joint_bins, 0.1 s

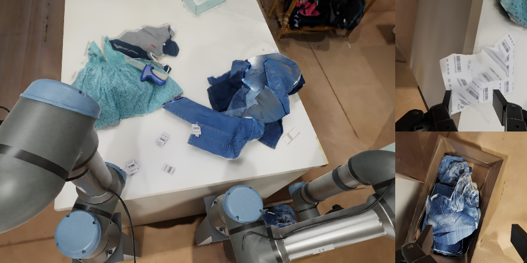R joints -176 -152 -127 18 93 -17, -89 -702 -265, 6 -17 -98, -94 -34 0, 87. L joints -25 -88 -132 -71 74 55, 304 406 62, 10 -43 -90, 20 -87 45, 50. Camera -116 3 977, 43 -17 -89, -19 -98 10

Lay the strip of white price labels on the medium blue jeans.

128 128 128 128 128 128 254 136 113 140 111 125 140 120
